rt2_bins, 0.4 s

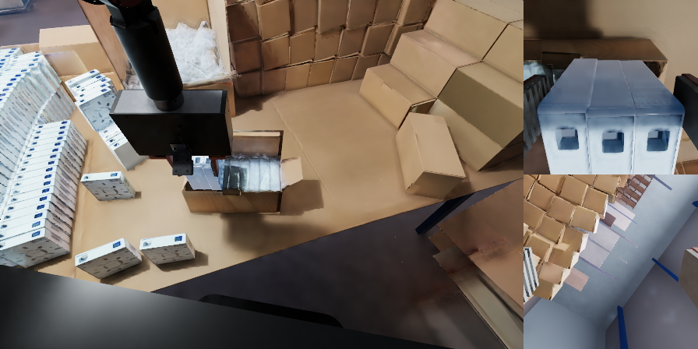R 434 -444 467, 77 63 -11, -27 47 84, 70. L 366 165 192, 12 2 -99, -16 99 0, 59. Base. Head 10 52. Camera 105 9 539, 61 9 -79, 16 -99 1

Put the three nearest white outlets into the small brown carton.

0 128 128 128 128 128 128 0 128 142 128 128 128 128 187 128 128 128 128 128
